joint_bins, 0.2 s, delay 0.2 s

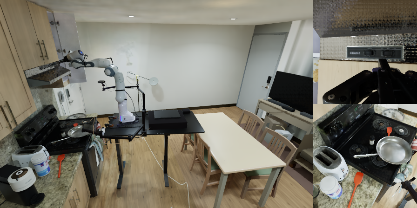R joints -4 1 -8 -87 -9 158 7, 736 -166 954, 90 -24 -36, 26 97 0, 1. Camera -328 1776 1212, -6 -91 -40, -100 6 0

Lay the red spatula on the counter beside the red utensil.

127 117 129 117 126 121 129 4
